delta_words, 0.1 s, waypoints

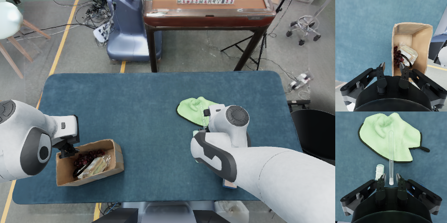R 205 790 215, -1 99 11, 99 0 13, 33. L -365 663 135, 0 100 0, 26 0 -97, 47. Camera 869, 0 92 38, 100 0 0

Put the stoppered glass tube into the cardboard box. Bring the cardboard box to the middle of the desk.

R right 2 down 18 away 5 tipaway 0 open 1 L down 23 near 2 tipaway 0 open 1
